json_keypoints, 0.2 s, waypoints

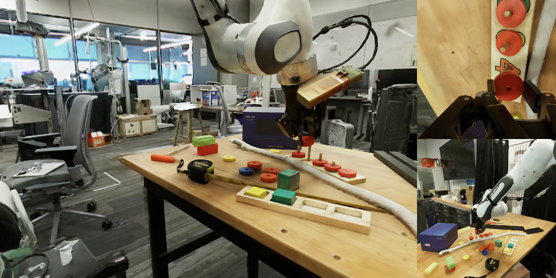R 677 46 76, 44 3 -90, -84 35 -40, 35. Camera 58 -288 220, 64 74 -21, 75 -66 -1
{"arm": {"points": [623.5, 41.7, 183.6, 700.1, 36.1, 87.4, 653.3, 55.6, 64.9]}}

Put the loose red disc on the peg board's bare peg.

{"arm": {"points": [631.5, 42.0, 172.9, 694.1, 42.1, 70.0, 677.3, 49.1, 61.7]}}
